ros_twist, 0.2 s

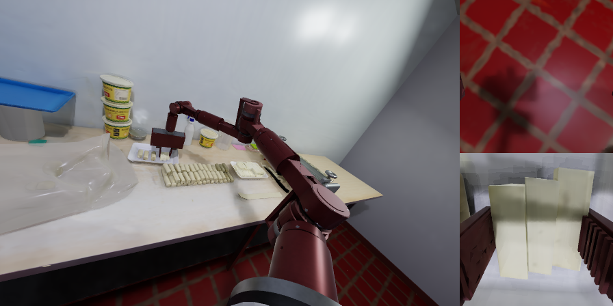R 735 -648 31, 11 -10 -99, -67 -74 0, 44. L 459 420 -392, 49 2 -87, 2 -100 -1, 92. Base. Head -64 40. Camera 199 -44 555, 26 -86 -44, -84 -42 33

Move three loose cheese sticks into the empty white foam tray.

right_twist: {linear: {x: 0.003, y: -0.003, z: -0.034}, angular: {x: 0.00, y: 0.00, z: 0.00}}
right_gripper: {position: 0.042}
left_twist: {linear: {x: 0.000, y: 0.000, z: 0.000}, angular: {x: 0.00, y: 0.00, z: 0.00}}
left_gripper: {position: 0.091}
cmd_vel: {linear: {x: 0.000, y: 0.000}, angular: {z: 0.00}}
head: {pan: 0.00, tilt: 0.00}
